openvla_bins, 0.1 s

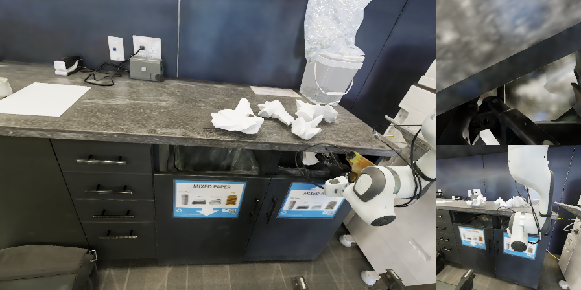R 449 39 908, -11 -54 83, 83 41 38, 73. Camera 368, 13 -83 -55

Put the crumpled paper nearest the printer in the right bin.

127 127 130 128 128 128 95
